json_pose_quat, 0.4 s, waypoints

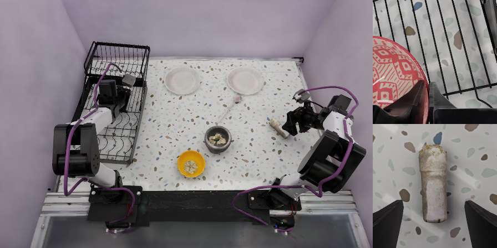R 300 -383 99, 59 44 -68, 60 -80 0, 63. L 384 321 81, 78 -7 -63, -26 -94 -21, 6. Camera -195 32 942, 49 1 -87, 4 -100 1
{"right": {"position": [0.300, -0.383, 0.099], "rotation": [0.127, -0.870, -0.287, -0.380], "gripper": 0.063}, "left": {"position": [0.384, 0.321, 0.081], "rotation": [0.038, -0.887, 0.164, -0.430], "gripper": 0.006}}

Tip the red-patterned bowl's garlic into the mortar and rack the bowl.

{"right": {"position": [0.301, -0.384, 0.099], "rotation": [0.129, -0.869, -0.290, -0.379], "gripper": 0.062}, "left": {"position": [0.394, 0.332, 0.077], "rotation": [0.071, -0.882, 0.166, -0.436], "gripper": 0.000}}
